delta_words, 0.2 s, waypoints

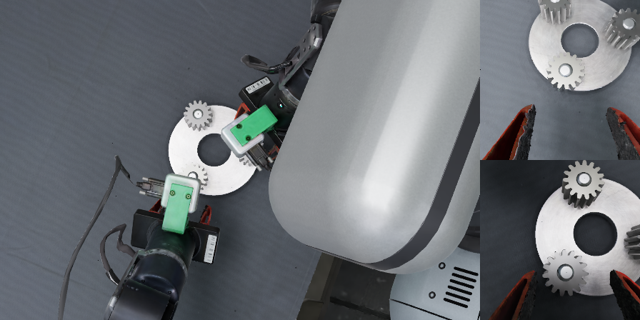R 16 901 180, -42 86 -29, -59 -1 81, 52. L -75 884 84, 12 81 58, 98 0 -22, 51. Camera 960, 0 99 17, 100 0 0

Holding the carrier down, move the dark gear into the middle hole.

R left 11 up 6 away 5 tipaway 1 cw 1 close 1 L right 3 away 1 cw 1 close 40
